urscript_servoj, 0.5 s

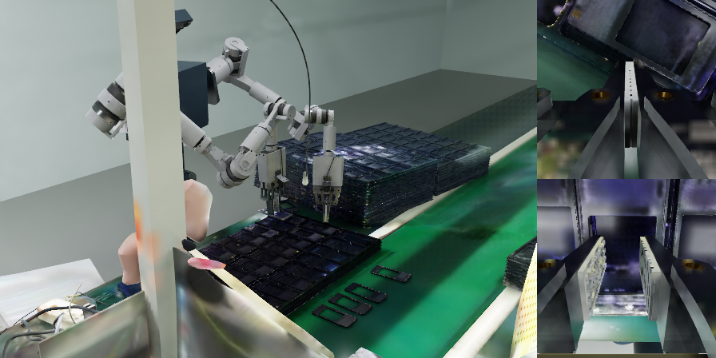R joints -35 103 55 -89 36 119 92, 331 -22 82, 5 -2 -100, -33 -95 0, 23. L joints 21 92 -42 -70 -61 82 9, 490 35 53, 7 -31 -95, -98 -19 -1, 0. Camera 936 -1739 849, -32 88 -34, 94 34 0
servoj([-0.6162, 1.7997, 0.9514, -1.5510, 0.6332, 2.0755, 1.6018]) # right
rq_move(184) # right
servoj([0.3725, 1.6085, -0.7315, -1.2199, -1.0593, 1.4317, 0.1653]) # left
rq_move(255) # left

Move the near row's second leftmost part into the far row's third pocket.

servoj([-0.6174, 1.7434, 1.0760, -1.4612, 0.5733, 2.0403, 1.4151]) # right
rq_move(153) # right
servoj([0.3707, 1.6132, -0.7299, -1.2098, -1.0631, 1.4321, 0.1684]) # left
